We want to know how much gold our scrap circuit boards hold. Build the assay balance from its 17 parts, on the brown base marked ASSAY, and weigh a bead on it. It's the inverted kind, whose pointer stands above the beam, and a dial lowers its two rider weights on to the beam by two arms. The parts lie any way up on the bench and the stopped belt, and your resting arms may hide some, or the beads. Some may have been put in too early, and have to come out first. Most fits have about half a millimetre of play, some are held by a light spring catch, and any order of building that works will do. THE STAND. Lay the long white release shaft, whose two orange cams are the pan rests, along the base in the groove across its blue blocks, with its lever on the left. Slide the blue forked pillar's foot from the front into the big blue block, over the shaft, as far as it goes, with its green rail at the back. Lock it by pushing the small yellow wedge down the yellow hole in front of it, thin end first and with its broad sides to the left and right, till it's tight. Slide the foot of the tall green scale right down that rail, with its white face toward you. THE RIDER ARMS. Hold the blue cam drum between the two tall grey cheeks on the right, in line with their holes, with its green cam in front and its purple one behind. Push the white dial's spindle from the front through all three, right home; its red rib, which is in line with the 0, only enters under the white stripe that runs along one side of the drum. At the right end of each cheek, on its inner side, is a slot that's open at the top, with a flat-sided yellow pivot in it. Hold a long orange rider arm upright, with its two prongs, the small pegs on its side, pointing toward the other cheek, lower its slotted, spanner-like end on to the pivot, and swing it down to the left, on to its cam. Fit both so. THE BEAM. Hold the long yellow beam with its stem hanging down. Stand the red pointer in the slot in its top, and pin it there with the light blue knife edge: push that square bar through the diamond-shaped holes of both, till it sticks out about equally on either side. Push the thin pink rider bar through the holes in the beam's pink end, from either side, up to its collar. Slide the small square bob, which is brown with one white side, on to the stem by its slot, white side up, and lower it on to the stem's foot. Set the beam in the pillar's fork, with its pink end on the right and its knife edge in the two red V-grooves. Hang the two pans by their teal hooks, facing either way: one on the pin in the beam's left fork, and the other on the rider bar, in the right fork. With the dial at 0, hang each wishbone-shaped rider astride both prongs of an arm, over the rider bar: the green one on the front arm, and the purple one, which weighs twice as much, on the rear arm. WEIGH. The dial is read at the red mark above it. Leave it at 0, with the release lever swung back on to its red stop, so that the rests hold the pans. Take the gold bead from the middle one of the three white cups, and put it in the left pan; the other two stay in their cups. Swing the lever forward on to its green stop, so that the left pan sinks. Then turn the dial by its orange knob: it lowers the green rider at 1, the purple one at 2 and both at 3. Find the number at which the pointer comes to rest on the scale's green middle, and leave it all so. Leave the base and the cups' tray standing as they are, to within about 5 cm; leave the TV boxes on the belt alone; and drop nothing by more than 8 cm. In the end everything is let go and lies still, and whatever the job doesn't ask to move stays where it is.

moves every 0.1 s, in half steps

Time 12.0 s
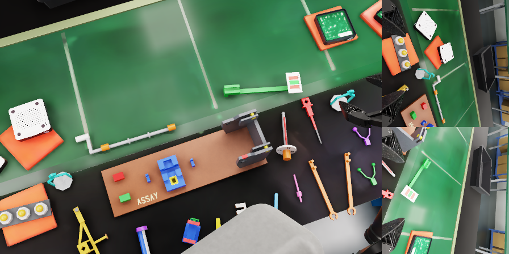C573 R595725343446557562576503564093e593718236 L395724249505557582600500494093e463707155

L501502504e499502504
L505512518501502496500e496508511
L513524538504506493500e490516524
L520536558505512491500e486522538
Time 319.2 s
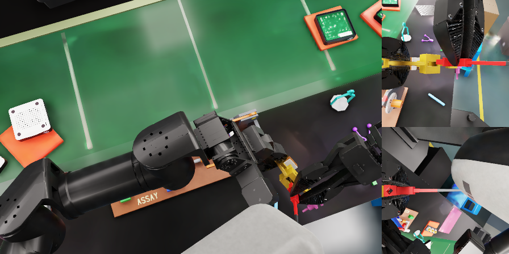C573 R552702273428555458433461564013e650636247 L550718296559581501428554456008e434676259

L508502500
hold
hold
hold
R499504502
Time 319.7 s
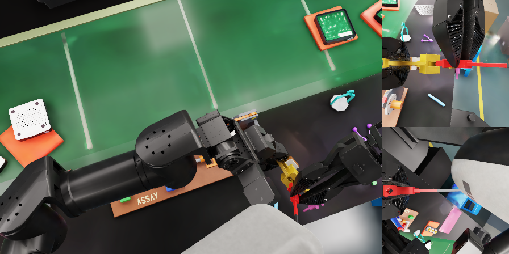C573 R552702274428555458433461564014e650636247 L551718296559581501427553457008e434675259

R499506504
R499506504
R499508504
R498508506
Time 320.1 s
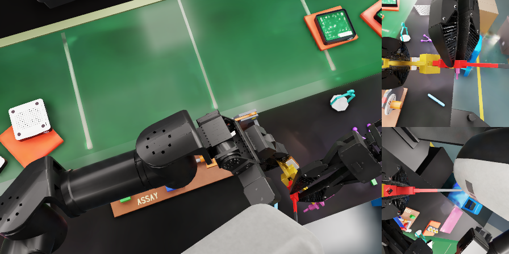C573 R552703275428555458434461564014e650636248 L551718296559581500427553457008e435675259

R499506504
R499506504
R501508504
R501508504
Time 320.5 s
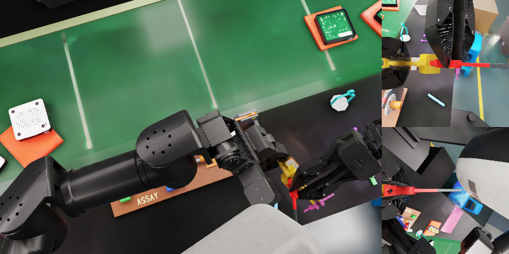C573 R552704276428555458433461564014e650637250 L551718296559581500427553457008e435675259

R499504502
hold
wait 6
R499502497
hold
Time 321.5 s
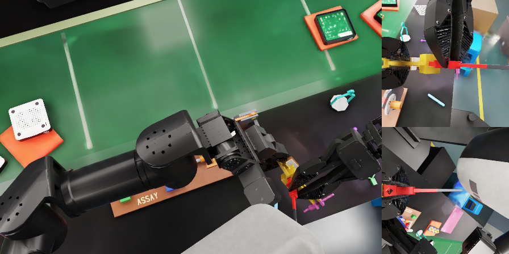C573 R552705276428555458433461564014e650638250 L551718296559581500427553457008e435675259

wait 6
R501502503
R503506505
R504508508
R502508507
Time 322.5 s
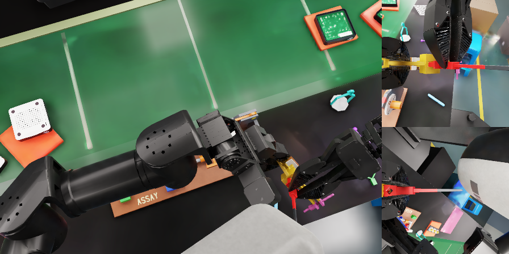C573 R552706277428555458433461563014e649638251 L551718296559581500427553457008e435675259

R502508507
R504508508
R504508508
R503508509
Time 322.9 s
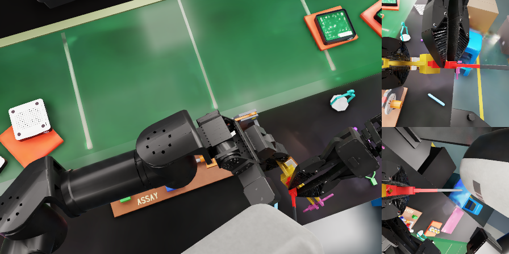C573 R552707278428555458433461563014e649639252 L551718296559581500427553457008e435675259

R502508507
R502508507
R504508508
R504508508
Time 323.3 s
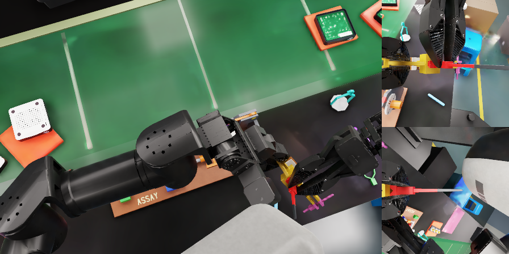C573 R553708279428555458433461563014e649640253 L551718296559581500427553457008e435675259

R502508507
R502508507
R502508507
R500500500
